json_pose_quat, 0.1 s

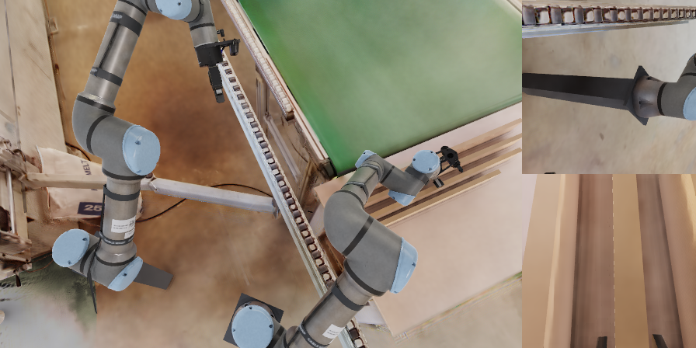R 769 -762 62, 40 -40 -82, -71 -70 0, 30. L 558 25 401, -61 -47 -64, -51 -38 77, 88. Camera 44 -314 1187, 38 15 -91, 37 -93 0
{"right": {"position": [0.769, -0.762, 0.062], "rotation": [0.116, 0.882, -0.367, 0.273], "gripper": 0.030}, "left": {"position": [0.558, 0.025, 0.401], "rotation": [0.381, 0.811, -0.404, -0.187], "gripper": 0.088}}

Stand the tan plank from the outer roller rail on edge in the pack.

{"right": {"position": [0.765, -0.765, 0.138], "rotation": [0.110, 0.877, -0.382, 0.271], "gripper": 0.035}, "left": {"rotation": [0.381, 0.810, -0.404, -0.187]}}
